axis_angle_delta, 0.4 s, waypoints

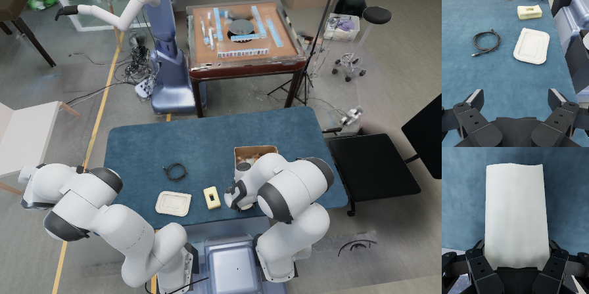R 208 -147 17, -33 -6 -94, 19 -98 0, 68. L 348 547 197, 1 -71 -71, -100 -2 0, 85. Camera -101 -3 1233, 50 -3 -86, -11 -99 -3

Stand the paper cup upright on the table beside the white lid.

right position: 0.1 -0.1 1.5; rotation: -0.78 -0.61 -0.16 0.1
left position: 0.0 0.0 0.0; rotation: -0.19 -0.98 -0.08 0.1; gripper: 8.5
